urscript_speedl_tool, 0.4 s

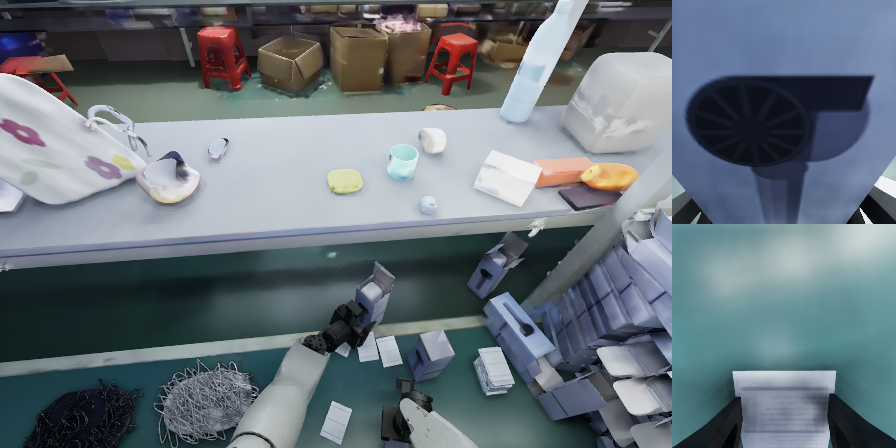R 176 978 157, -1 100 1, 99 1 -16, 52. L 104 921 441, 71 32 63, 66 0 -75, 67. Base. Camera 990, 1 75 66, 100 -2 0

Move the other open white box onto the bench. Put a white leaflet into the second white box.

speedl(in_tool([-0.002, 0.005, -0.005, -0.01, 0.00, 0.00]), a=5) # right
rq_move(116) # right
speedl(in_tool([0.006, -0.001, -0.003, -0.01, -0.01, 0.00]), a=5) # left
rq_move(73) # left
set_base([0.000, 0.000, 0.000])
